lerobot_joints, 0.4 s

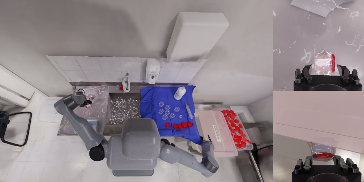R joints 68 -28 -141 54 127 -20 3, 121 -810 146, 31 -27 -91, -93 -27 -23, 51. L joints 110 59 -13 -89 27 -22 -4, 462 519 403, 14 12 -98, -22 97 8, 68. Camera -20 -11 1637, 47 -2 -88, 0 -100 2
{"right_j1.pos": 68.4, "right_j2.pos": -27.7, "right_j3.pos": -140.6, "right_j4.pos": 53.5, "right_j5.pos": 127.2, "right_j6.pos": -20.2, "right_j7.pos": 3.1, "right_grip.pos": 58, "left_j1.pos": 110.2, "left_j2.pos": 58.9, "left_j3.pos": -13.5, "left_j4.pos": -89.4, "left_j5.pos": 27.2, "left_j6.pos": -21.8, "left_j7.pos": -3.6, "left_grip.pos": 76}

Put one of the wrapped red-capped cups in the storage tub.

{"right_j1.pos": 80.2, "right_j2.pos": -29.1, "right_j3.pos": -148.2, "right_j4.pos": 45.7, "right_j5.pos": 122.1, "right_j6.pos": -22.1, "right_j7.pos": 2.5, "right_grip.pos": 55, "left_j1.pos": 111.1, "left_j2.pos": 58.6, "left_j3.pos": -13.7, "left_j4.pos": -88.8, "left_j5.pos": 27.1, "left_j6.pos": -21.4, "left_j7.pos": -3.5, "left_grip.pos": 77}
